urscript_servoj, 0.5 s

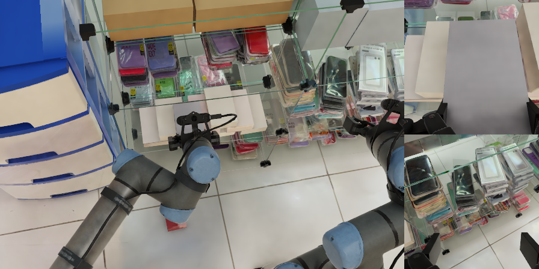R joints -76 -57 -77 -101 65 31, 317 -504 663, 60 -29 -75, -44 -90 0, 88. L joints -130 -91 -89 -60 113 -34, 449 -85 431, 60 0 -80, 0 -100 0, 75. Camera -3 -5 1527, 38 -10 -92, -16 -99 4
servoj([-1.3209, -1.0002, -1.3521, -1.7573, 1.1301, 0.5485]) # right
rq_move(0) # right
servoj([-2.2692, -1.5938, -1.5487, -1.0482, 1.9756, -0.6021]) # left
rq_move(36) # left

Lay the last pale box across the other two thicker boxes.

servoj([-2.2285, -1.6421, -1.5184, -1.0151, 1.9542, -0.5643]) # left
rq_move(65) # left
